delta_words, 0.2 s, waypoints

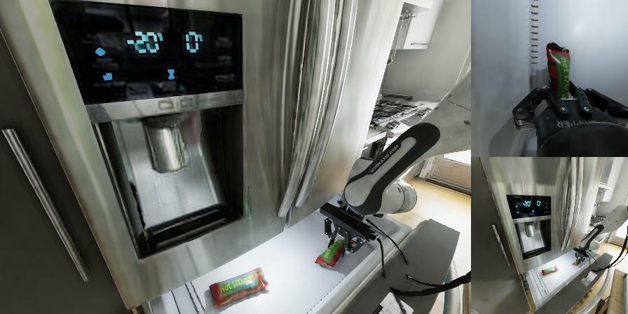R 337 614 515, -21 97 -12, -57 -3 82, 44. Camera 457, -2 42 91, 100 4 0

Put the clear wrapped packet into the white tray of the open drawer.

R left 4 down 12 away 5 ccw 1 tipleft 1 close 39
